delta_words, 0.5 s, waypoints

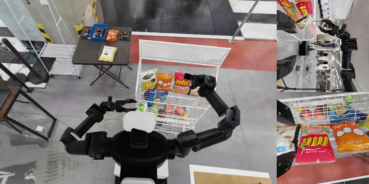R 441 1122 766, -5 88 48, 23 -46 86, 63. L -26 1125 554, 100 0 6, 6 3 -100, 54. Camera 1409, -1 86 52, 100 1 0

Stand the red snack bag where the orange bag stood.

R left 3 up 3 near 13 tipaway 0 open 1 L right 0 tipaway 0 open 1
